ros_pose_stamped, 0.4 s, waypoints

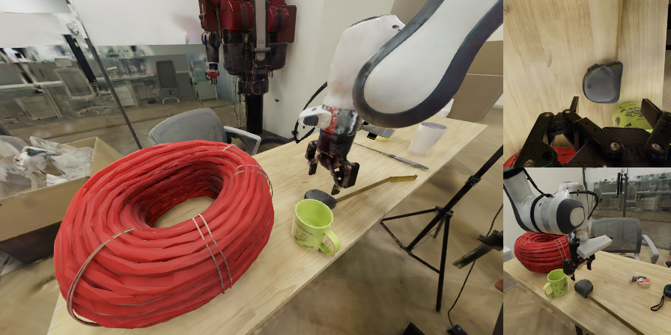R 500 26 96, 0 1 -100, -98 18 1, 84. Camera 303 370 408, 70 -42 -58, -53 -85 -4
pose: {position: {x: 0.4995, y: 0.0256, z: 0.0960}, orientation: {x: -0.639, y: 0.769, z: 0.006, w: 0.003}}
gripper: {position: 0.0844}

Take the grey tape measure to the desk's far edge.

pose: {position: {x: 0.5060, y: 0.0230, z: 0.0144}, orientation: {x: -0.645, y: 0.764, z: 0.000, w: 0.000}}
